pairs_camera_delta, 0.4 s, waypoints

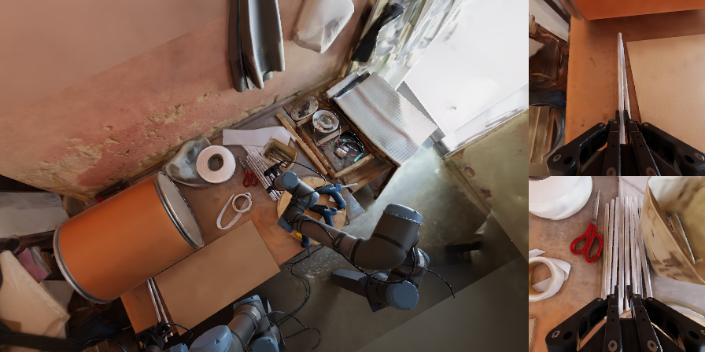R 55 47 1398, -16 8 98, 80 -57 18, 19. L -482 690 1207, -18 -10 98, 91 -40 13, 10. Camera 1400, 0 -29 -96

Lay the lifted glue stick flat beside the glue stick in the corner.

R: position x=+1 y=+0 z=+1 grip=-1 | L: position x=-5 y=+2 z=+2 rotation rx=+0.0 ry=-0.2 rz=-0.7 grip=-10
